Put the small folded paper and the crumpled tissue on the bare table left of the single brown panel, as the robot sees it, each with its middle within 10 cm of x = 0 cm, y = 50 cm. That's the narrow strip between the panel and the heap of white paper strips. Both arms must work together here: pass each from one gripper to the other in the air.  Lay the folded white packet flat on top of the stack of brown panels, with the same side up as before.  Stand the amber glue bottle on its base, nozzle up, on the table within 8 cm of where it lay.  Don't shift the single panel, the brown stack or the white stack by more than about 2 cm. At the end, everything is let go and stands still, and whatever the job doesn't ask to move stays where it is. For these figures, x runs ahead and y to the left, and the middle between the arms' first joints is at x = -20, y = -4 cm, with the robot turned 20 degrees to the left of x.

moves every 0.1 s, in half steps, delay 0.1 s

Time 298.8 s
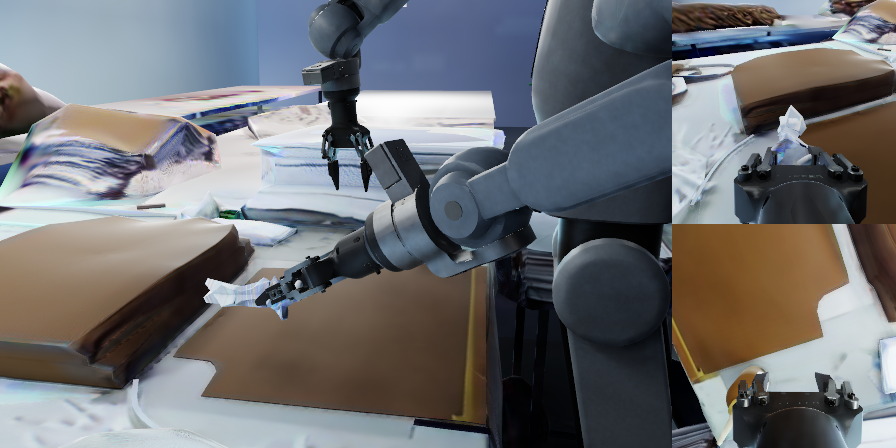C515 R506570562510599507418504557063e561433573 L476577432427552544553502585039e585495339

R514526544508516497500e482498479 L484528446502478502490
R515522538505514495500e478492465 L490528453502482502490
R511520541508514497500 L491530459502486502490e504514501
R513524549508518497500 L484536446502482502490
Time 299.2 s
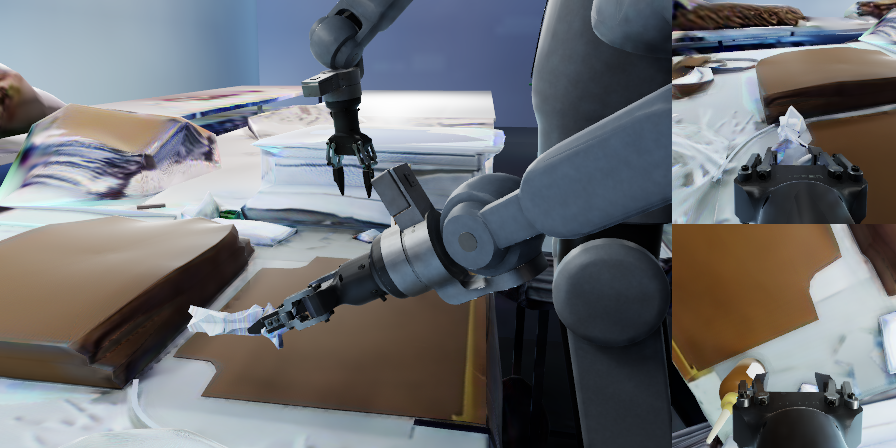C515 R509575569513599509424504565063e558433570 L473582423421550536541501591039e585496340

R513522538506514497500e480502479 L488530457500486500490
R511522541506514497500e474502470 L489532461500488502490
R513524552510518496500 L486540458502486502490
R516530556510520496500 L488552453500486500490
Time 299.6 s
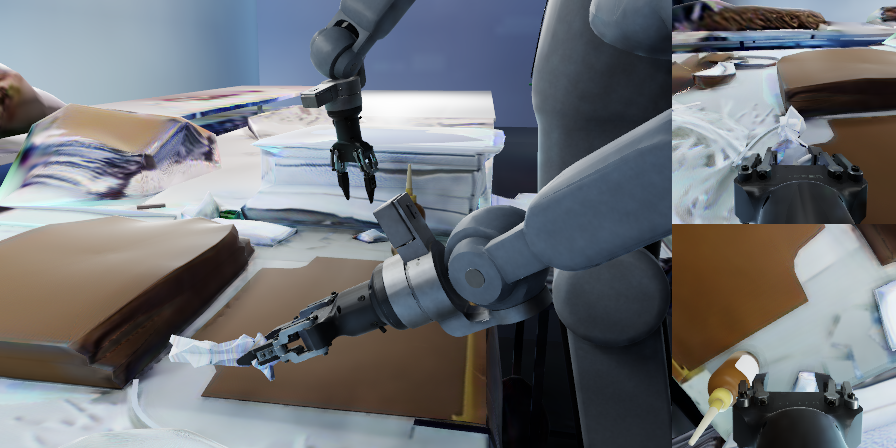C515 R512580578517598512433502574063e555435567 L471589414417548527531500595039e584499340

R514526544508516497500e475516484 L488542464500490502490
R511520537506512497500e475510474 L491536471500494500490e498522502
R505510528506506497500 L494522479e505516503
R506510521504506499500 L498516490
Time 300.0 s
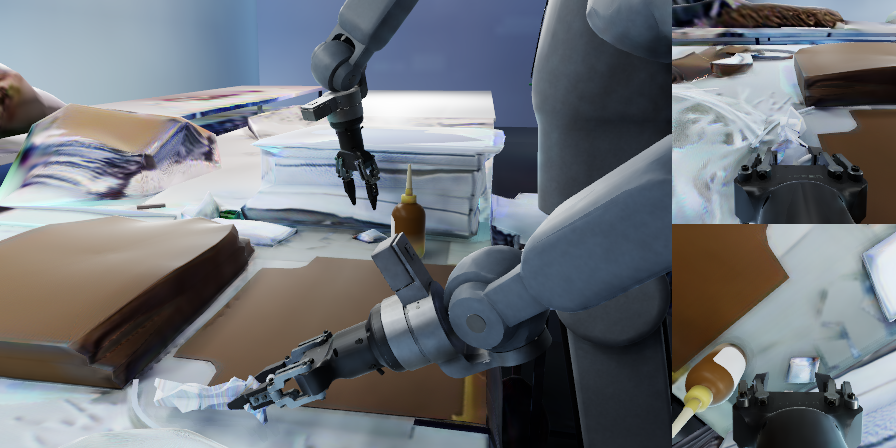C515 R514584585520597514440501580063e551438566 L469596408415548523526500597039e582502340

R505510519504508499500 L500514498
R507510519502508498500e488508490 L500512498
R505508517502506500500e488506488 L500510498
R503506516504504499500 L500508500
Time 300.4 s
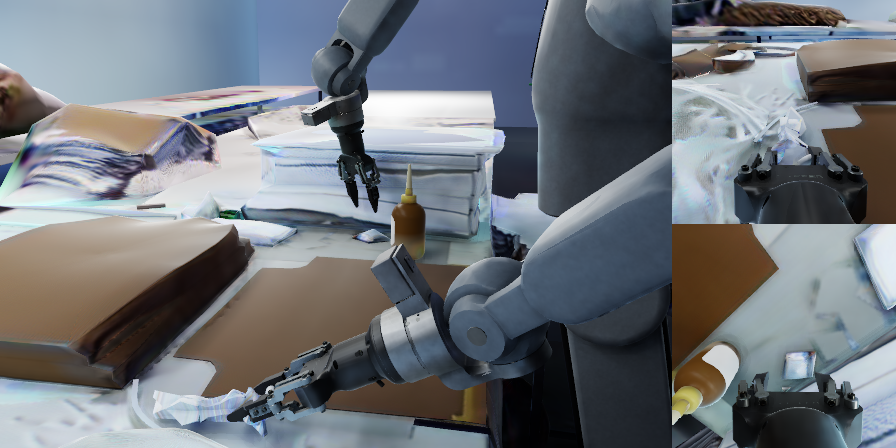C515 R515586589521597514444500583063e550440565 L469598407415548523526500597039e582504340

R502506514 L500508500
R504506513502504498500 L500508500
R504504513502506500500 L500508500
R504504510 L500506500
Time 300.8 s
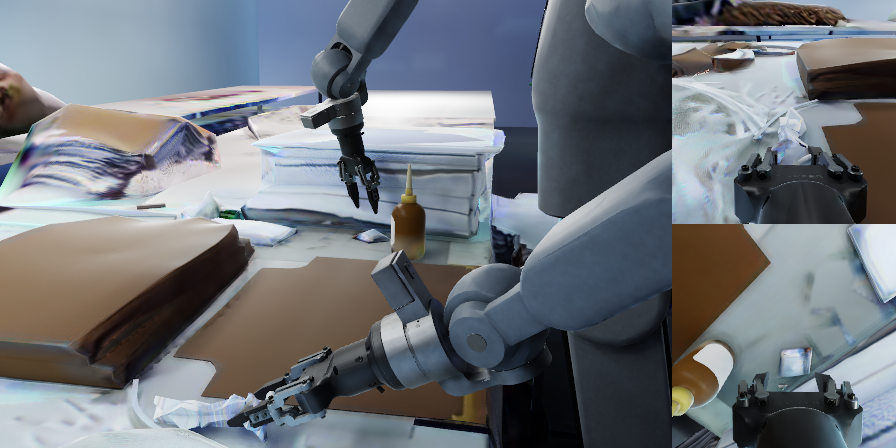C515 R516587591522596515447499585063e549441565 L469600407415548523526500597039e581504341

R501502506
hold
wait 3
R501520504 L500500500500500500522
R501542508 L500500500500500500522
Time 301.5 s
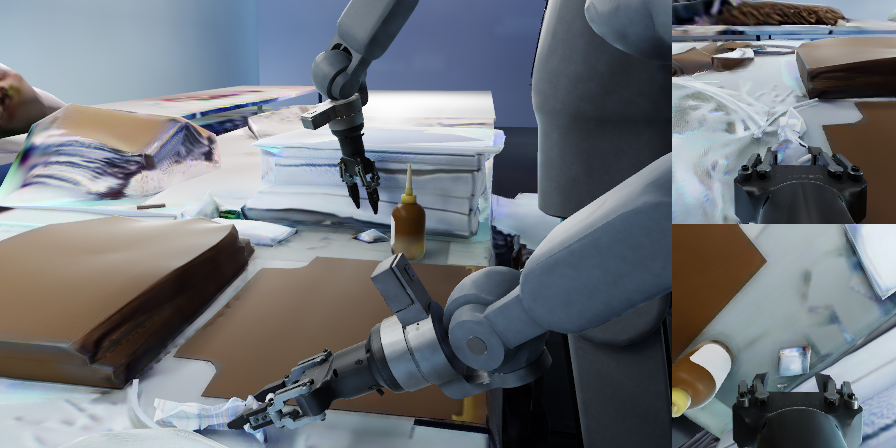C515 R516588592522596515447499585063e548442566 L469600407415548523526500597039e582504341

R503550506500498498500 L517490495500500500518
R501546504 L533478490500500500506
R499538504 L540468497
R501534504 L537462502
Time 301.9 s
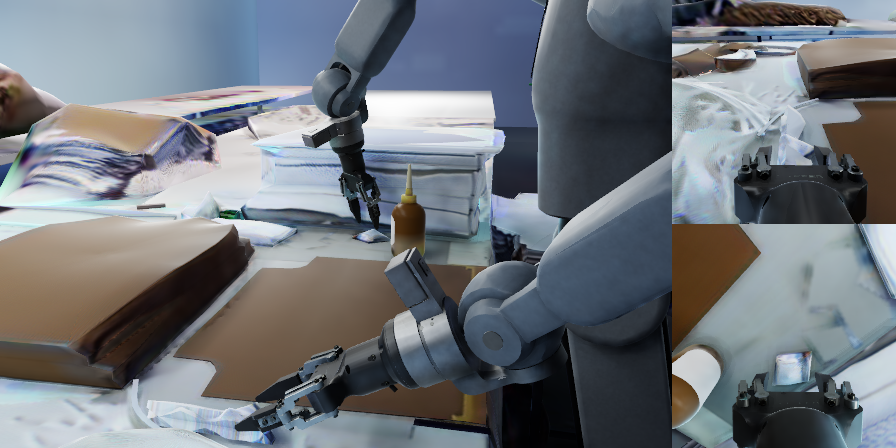C515 R516598593523596516447499585063e545449567 L474596405415548522525500597059e586500340

R500526502 L535458504
R500518502 L529458505
R498512500 L519468507
R498508500 L512472510
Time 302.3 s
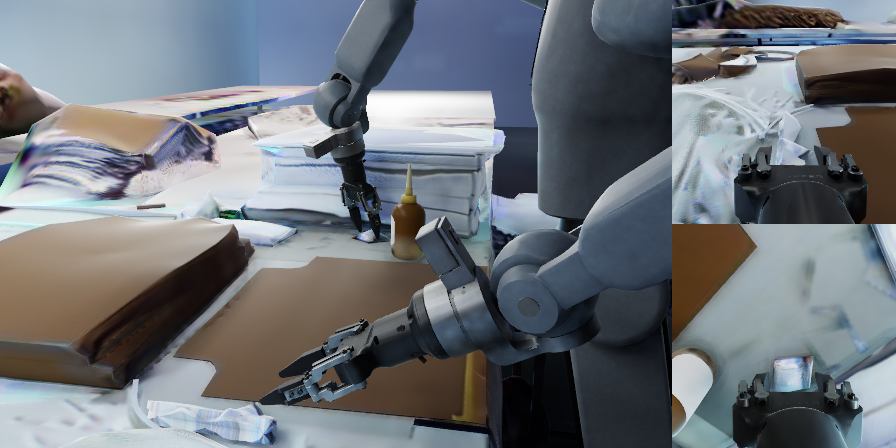C515 R517602594523596516447499585063e544452568 L479589405415548522526500597059e595496341

R500506500 L508474511
R500504500 L506476511e525498506
L505480507e523500504
R500504498 L505482505
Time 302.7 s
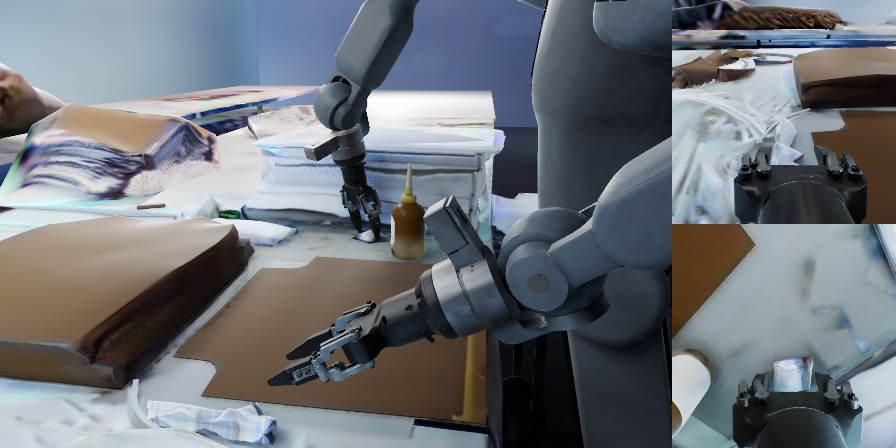C515 R517603594523596516447499585063e543453569 L481585406415548522526500597059e599494342

L503484508
R500504500 L503486508
L503486506
L503486506
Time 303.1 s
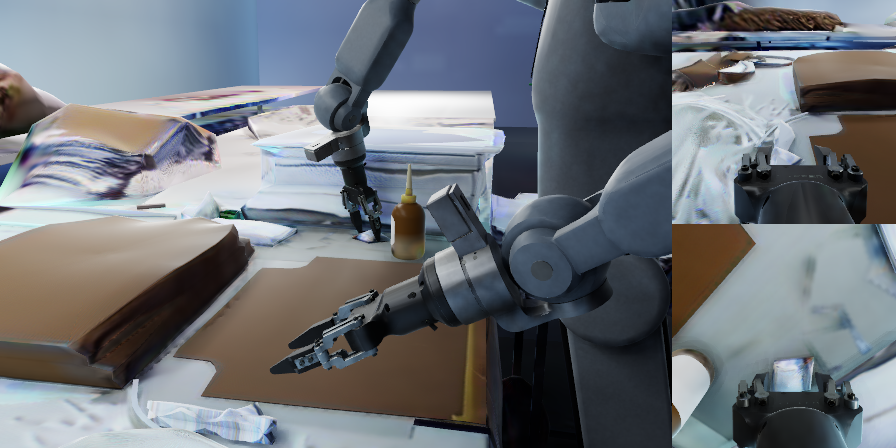C515 R517604594523596516447499585063e543453569 L481582407415548523526500597059e602493342

L503492504
L501496504
hold
hold
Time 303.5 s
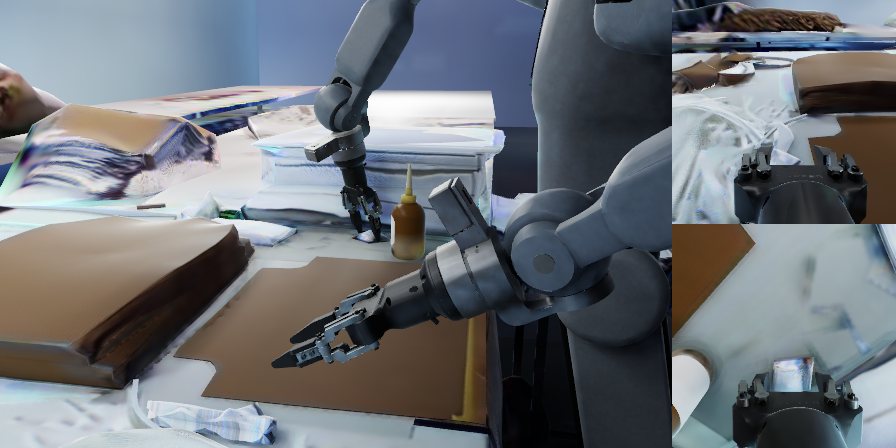C515 R517604594523596516447499585063e543453569 L482581407415548523526500597059e603493342

R500502498500498500476
R500502500500498500476
R500500500500500500483
R500500500500500500494
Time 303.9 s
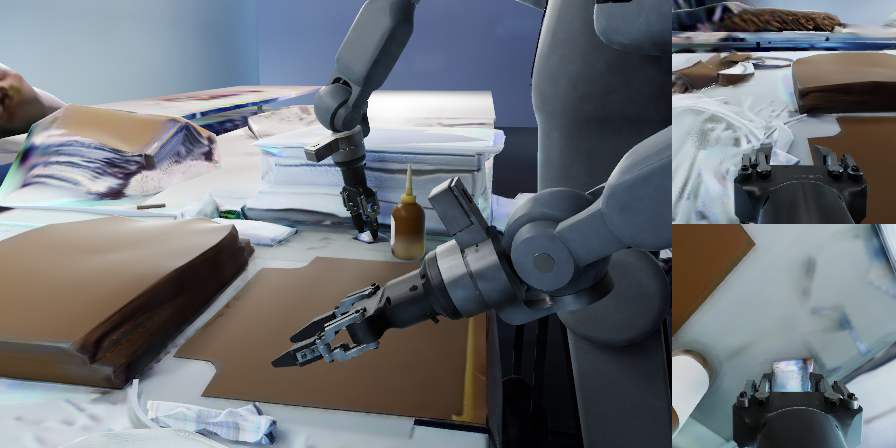C515 R517604594523596516446499584047e543453568 L482581408415548523526500597059e602493342

R500500500500500500494
R500500500500500500493
hold
R500500500500500500504
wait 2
R492486487500500500490 L496492525499506506500
R481472475 L491484550498512513500
R469460465495504509504 L491482565498514514500
R469458465493508516500 L491484563497514515500
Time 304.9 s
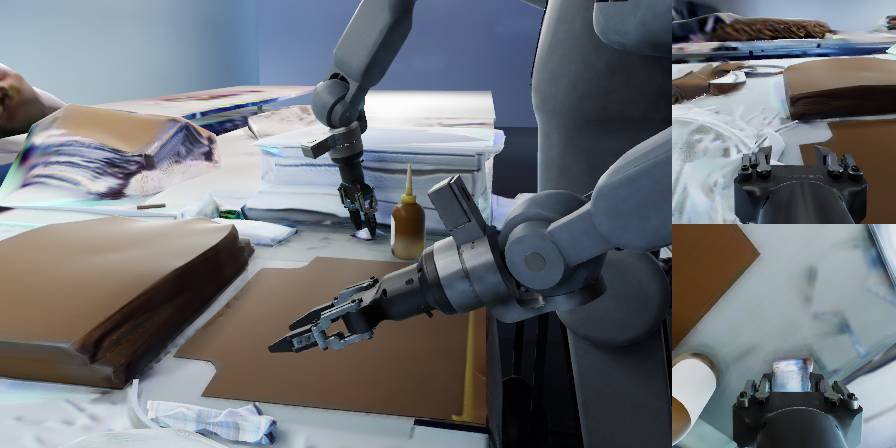C515 R514600589521597514447499585047e545449568 L480578416413542528532504595059e597495341

R474456466489512520500 L491484563496516513500
R473456462486514523500 L489482563498516513500
R473452460484516525500 L488482561498516514500e461524499
R473452460482516527500e552452519 L490484561497516515500e459526499
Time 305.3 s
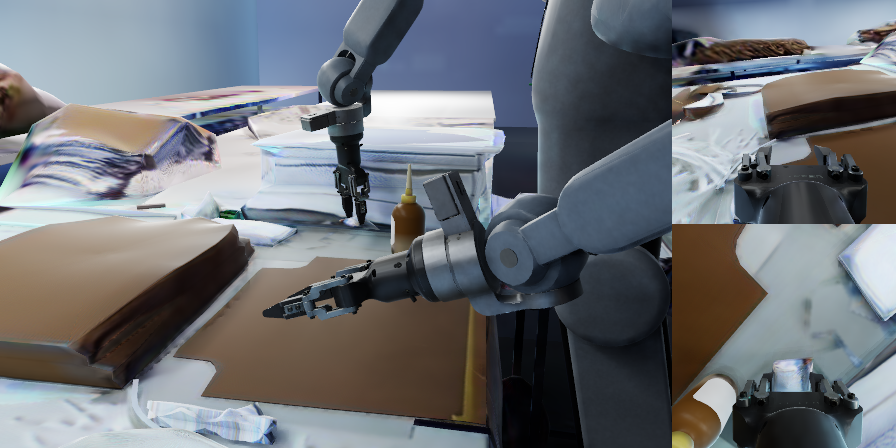C515 R507591583506600504457499590047e554441572 L478574429414534537543509590059e587498340

R475452460482516527500e554456517 L488486557497514515500
R477454463484518527500 L488484559497514515500
R475454462482518527500 L490484559496514513500
R474452458482516527500 L490484559498514513500
